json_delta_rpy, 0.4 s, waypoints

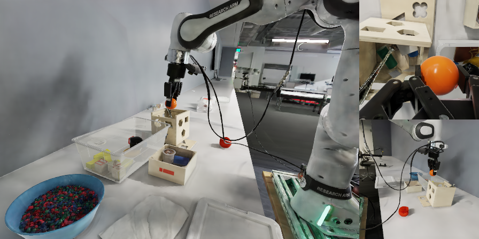R 576 -104 205, 8 2 -100, 9 100 2, 50. Camera 347 609 362, 24 -93 -29, -96 -27 8

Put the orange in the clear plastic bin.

{"arm": {"position": {"x": 88.6, "y": 125.5, "z": -43.2}, "rotation": {"roll": -1.5, "pitch": 0.3, "yaw": -1.1}, "grip": 0.10}}
